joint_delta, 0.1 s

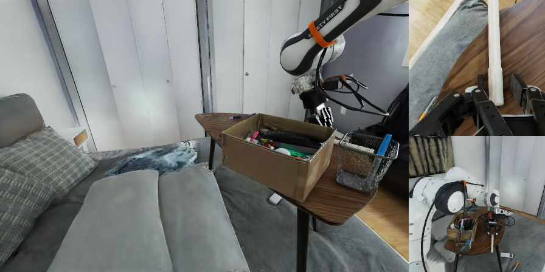R joints -21 15 17 -110 -19 100 -20, 480 -102 22, -45 -19 -87, -42 91 2, 37. Camera 43 467 332, 86 -27 -43, -32 -95 -6

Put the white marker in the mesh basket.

R497490498477497528507501
